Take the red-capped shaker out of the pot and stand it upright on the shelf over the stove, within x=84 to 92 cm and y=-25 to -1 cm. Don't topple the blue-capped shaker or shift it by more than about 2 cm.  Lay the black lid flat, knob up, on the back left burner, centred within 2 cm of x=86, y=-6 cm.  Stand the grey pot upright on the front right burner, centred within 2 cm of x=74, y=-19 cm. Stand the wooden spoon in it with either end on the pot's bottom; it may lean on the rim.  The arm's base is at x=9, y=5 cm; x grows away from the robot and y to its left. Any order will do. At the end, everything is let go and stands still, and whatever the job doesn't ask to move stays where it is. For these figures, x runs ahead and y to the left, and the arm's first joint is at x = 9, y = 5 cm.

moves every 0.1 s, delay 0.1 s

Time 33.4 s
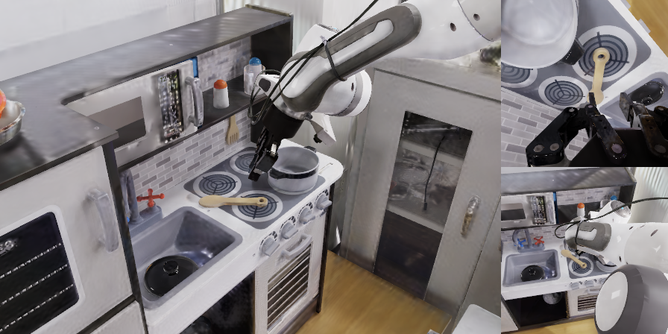C533 R498646468457590501497500400039e599536391

R489536502500503502500
R490533504500503502500
R491527504500503502500
R491522505500503502500
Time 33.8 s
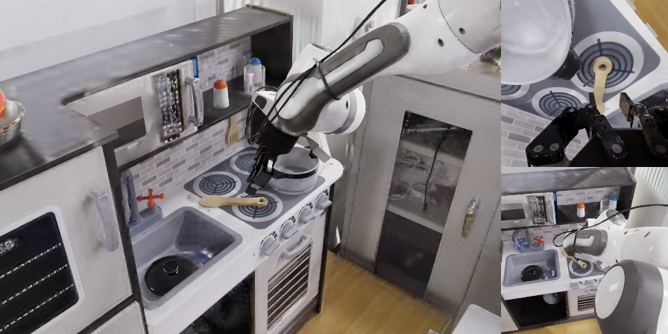C533 R497655468458591501497500400039e597539395

R491518505500503502500
R491516506500503502500
R491516506501503502500
R491515506501502502500
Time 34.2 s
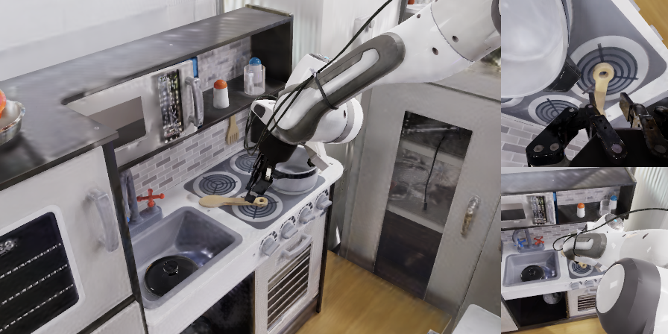C533 R496659468458591501496499400039e596542397

R492516505500502502500
R492515505500502502500
R493513505500503502500
R493510505501503502500
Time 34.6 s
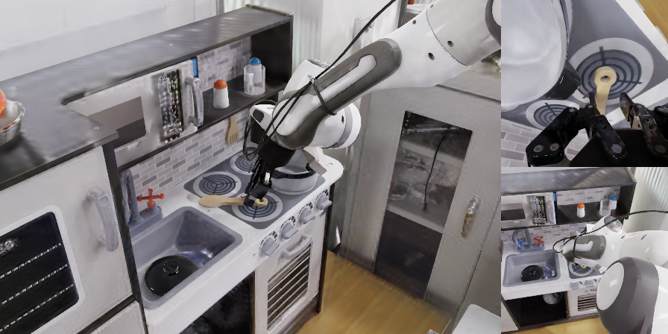C533 R496662468458591501497499400039e595543398

R493507505501503502500
R494506505500502502500
R494505504
R495506504
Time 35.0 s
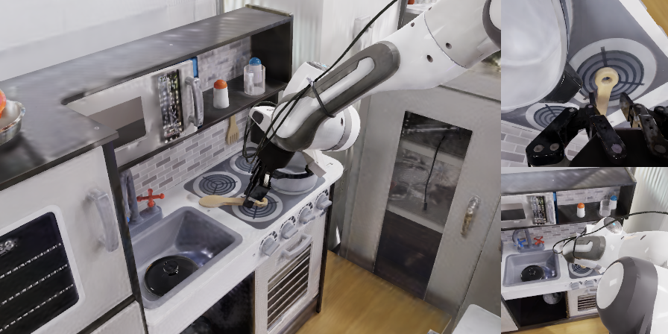C533 R495663468457590501496500400039e595544399

R495505503
R496504502
R497502502
hold
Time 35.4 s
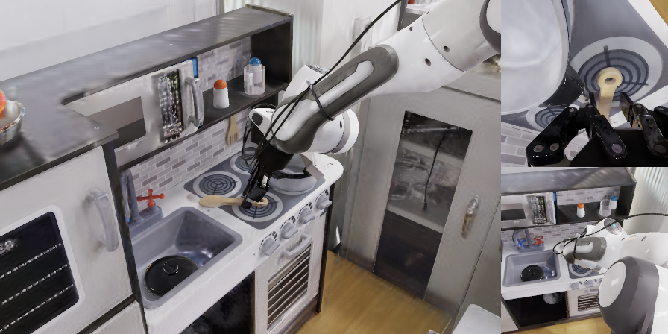C533 R494664469456590502495499400039e595545400

hold
hold
hold
R502500499
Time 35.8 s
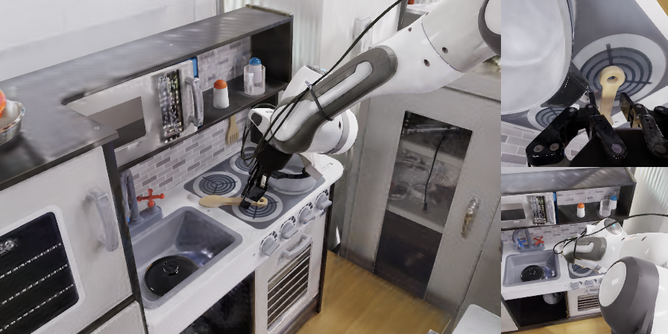C533 R494665469456590502494499400039e595546401

R502500499
R502500499
R502500499
R501500498
R501500498
R501499498500500499461
R501500498500500499461
R502499499500500500465
R502499499500500500475
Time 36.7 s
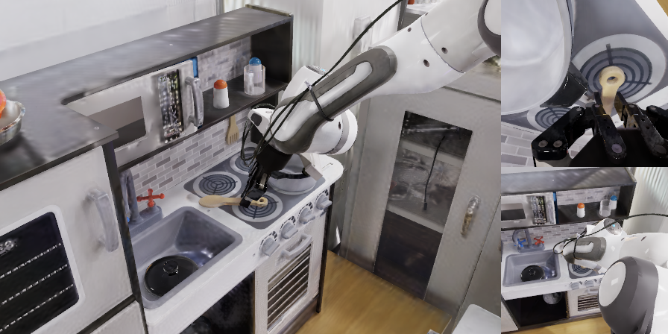C533 R493665469456590502495499400021e595546401

R502499499500500500481
R502499499500500500482
R502499499500500500482
R502499499
R502499499
R502499499
R502499499
R505482499500501499490
R507466500500502499490
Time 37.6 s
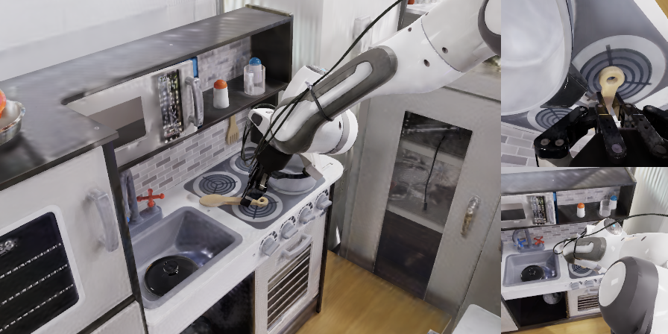C533 R494664469456590502494500400018e595545400

R513449502500507496490
R518438502498512493490
R523438503497517490490
R525441503496520488490
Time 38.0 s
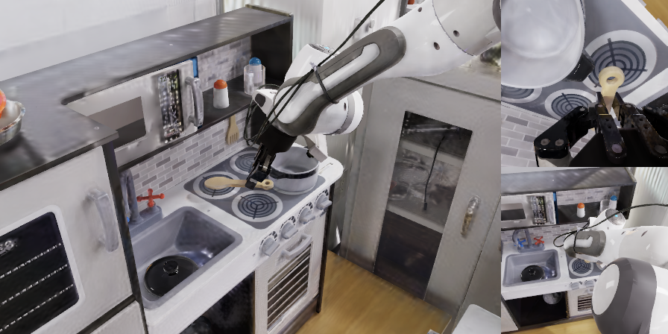C533 R498652473460591507487501401018e595539394

R527452504495522487490
R527462506494523487490
R525472509493523487490
R524480512493523488490
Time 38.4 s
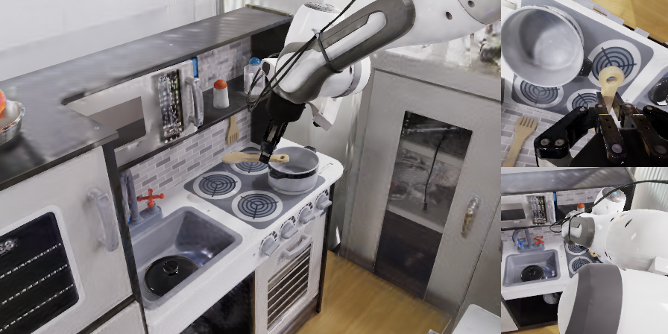C533 R507638474474596510466501406018e593529383

R523488515493523488490
R523495516492522488490
R523500516491522488490
R522502516490522489490
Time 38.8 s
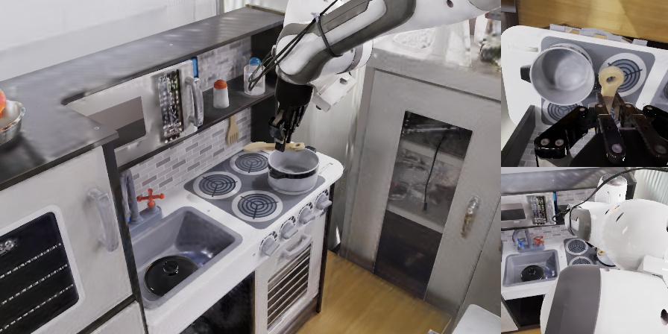C533 R517633477489599509444501417018e591528380

R518505516490521491490
R513508516490518492490
R508510516491515494490
R501510513493510496490
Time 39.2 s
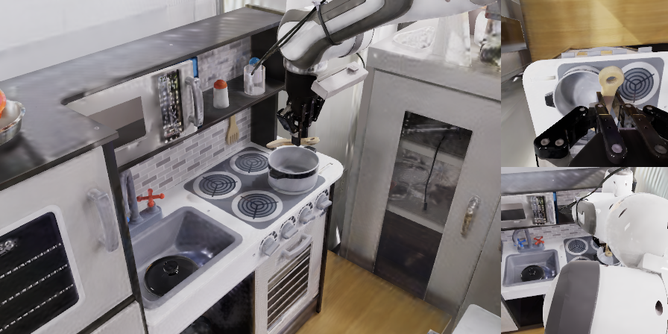C533 R526631480500600502428501431018e590529382

R499510512494508497490
R498509510494507497490
R499508509494507497490
R499508509494506497490
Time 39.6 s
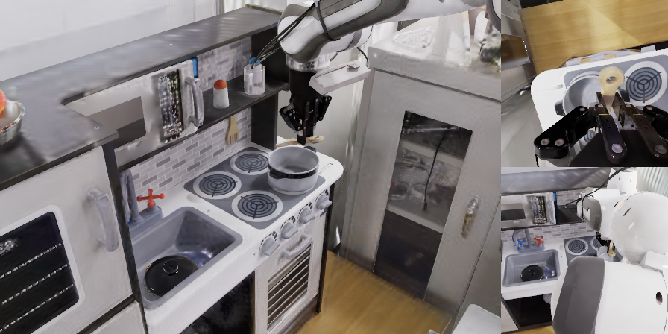C533 R529632481503600498421501439018e589531385

R500509509494506497490
R500509509494506497490
R497509508495505498490
R494509507496502499490
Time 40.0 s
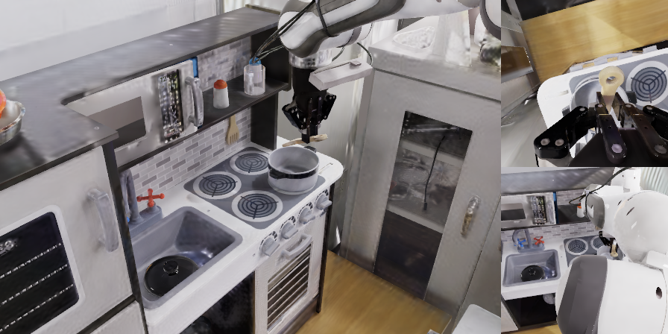C533 R532632483505600494417501444018e588533387

R492509505496501499490
R491509504497500499490
R491508504497500499490
R492508504
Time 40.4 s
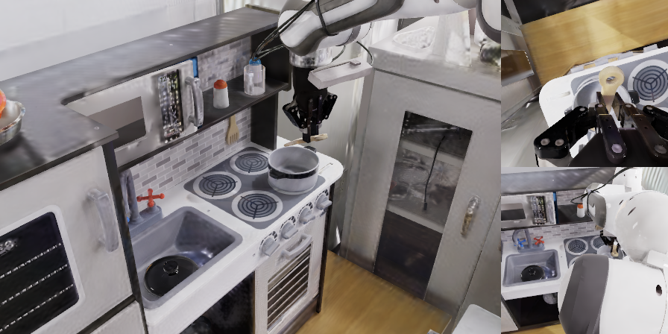C533 R532632483506600493416501446018e588534388

R493507504
R495505505
R498501505
R500498503
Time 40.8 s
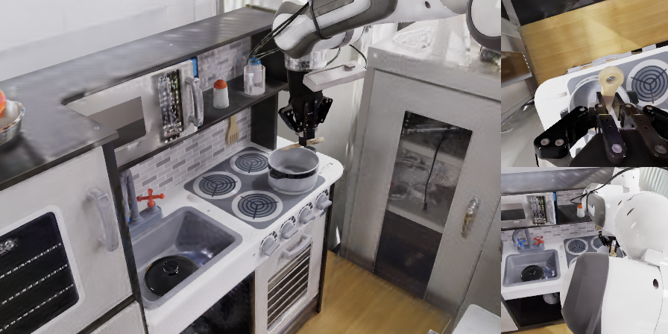C533 R530635484506599491416500446018e587537390

R501497501
R501497499
R501498498
R501499497
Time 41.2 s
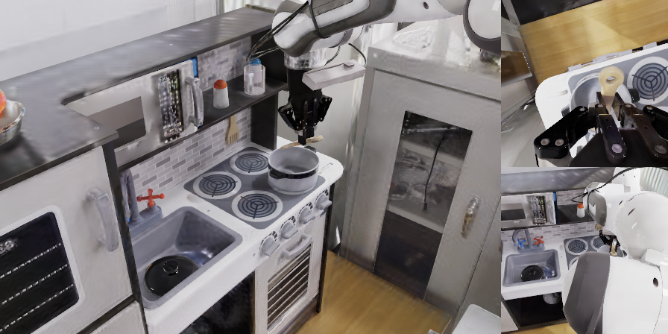C533 R530635485506599491416500446018e586537391

R501499497
R501499497
R501499497
R501499497
R501499497
R501512498
R501522498
R501530498
R500532502
R498525504
R497523506
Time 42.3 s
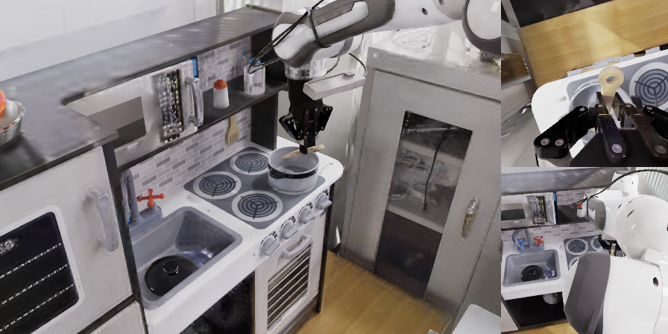C533 R531640483507599489416500445018e586538392

R496520506
R496519506
R496518506
R496518506
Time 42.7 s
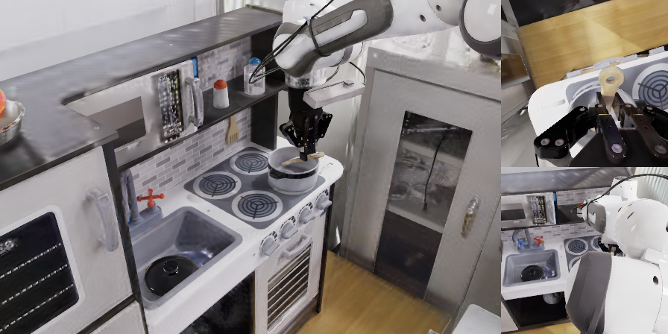C533 R531644483507599489416500445018e586539393

R496517506
R496517507
R496516507
R496513506
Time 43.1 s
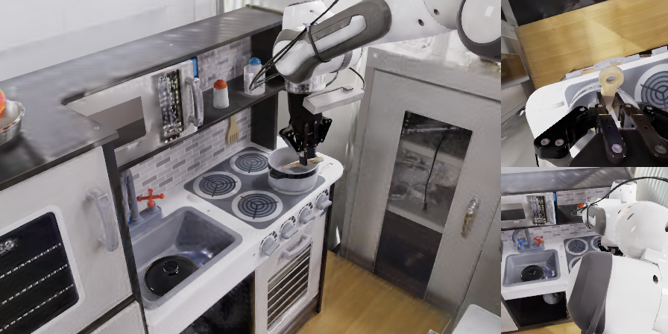C533 R531647483507599489416500445018e586540393

R496511506
R496509506
R496507506
R496507506
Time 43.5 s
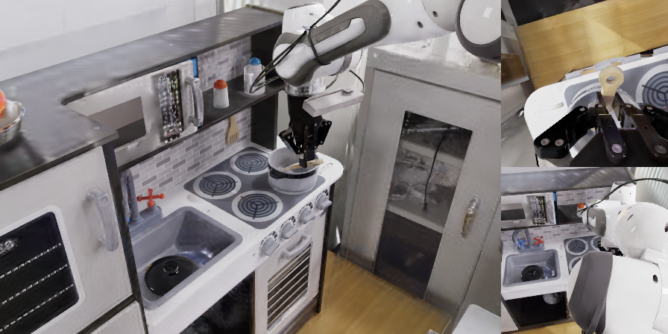C533 R531648483507599489416500445018e586540394

R497507506
R497507505
R498506503
R499503502
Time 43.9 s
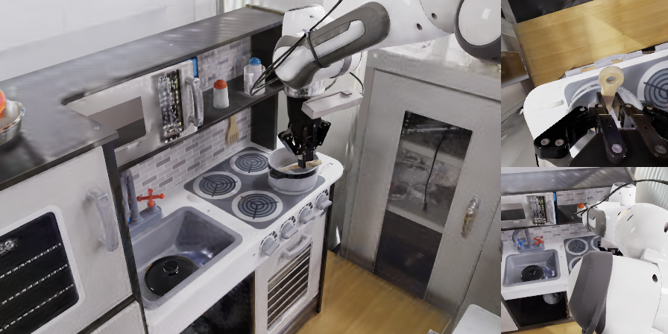C533 R530650484506599491416500446018e586541394

hold
hold
hold
R500499500500500500514
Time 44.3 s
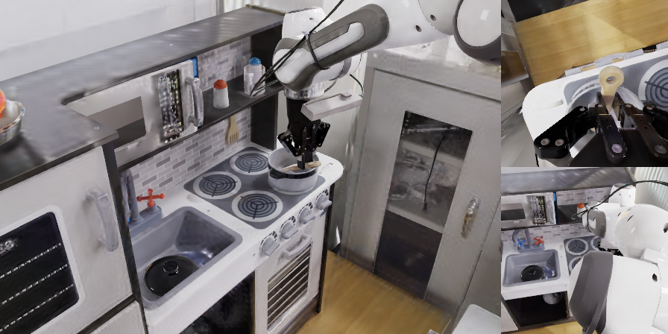C533 R530651484506599491416500446018e586541395

R500499500500500500513
R500499500500500500513
R500499500500500500505
hold
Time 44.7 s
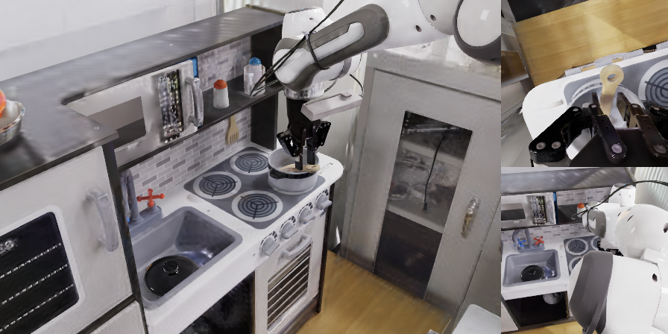C533 R530651484506599491416500446031e586541395

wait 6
R500480500
R499460500
R488460490503497502500
R476465478505494504500
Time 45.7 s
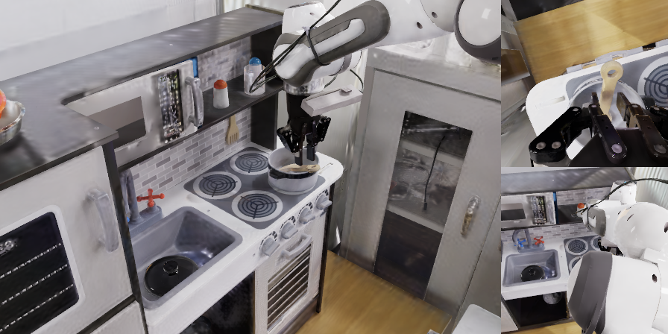C533 R530646486506600493416501446031e586540393

R470478468505492506500
R466494461506491507505
R467504459506491508505
R467509458507491509500
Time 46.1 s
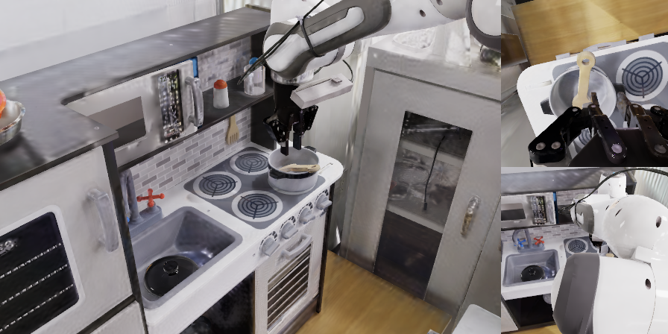C533 R519639481502600501420502440034e585535388

R478507465505493507500
R478506465505493507500
R476504465505492508500
R471505463506491509500
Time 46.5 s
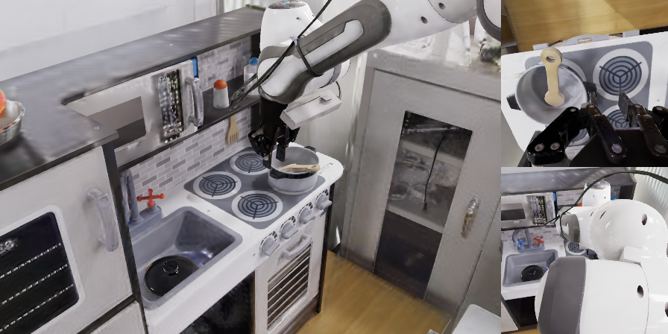C533 R510642473495599508425502434036e584531383

R478504468505493507500
R477504467505493507506
R475504467506492508506
R471505465507491509500
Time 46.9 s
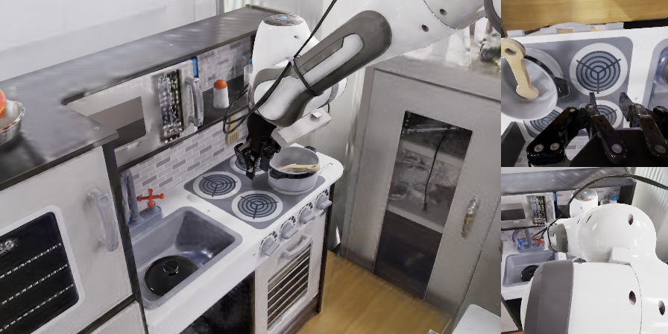C533 R500644466486598515429501429040e583529379

R479504470505493506500
R479505470505492506500
R477504471506492507500
R471505469507491508500
